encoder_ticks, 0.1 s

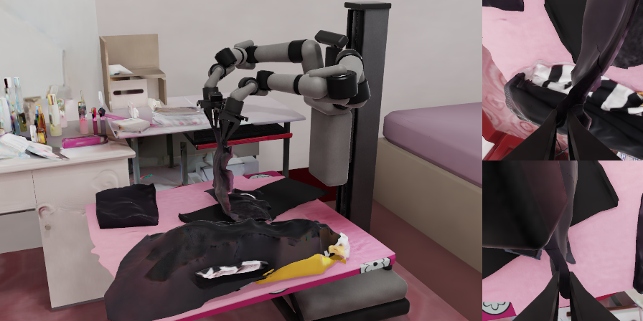R joints -72 49 -52 -119 29 62 -62, 424 -41 290, 3 37 -93, 99 -12 -1, 9. L joints -76 53 -67 -131 -23 66 -80, 443 125 293, 36 14 -92, -93 10 -35, 9. Camera 955 1703 825, -32 -88 -34, -94 34 0
1233,2601,1456,695,2381,2750,1345,9,1182,2649,1290,554,1784,2795,1134,9

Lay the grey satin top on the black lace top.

1248,2631,1464,615,2441,2786,1397,0,1170,2704,1261,474,1792,2831,1137,0
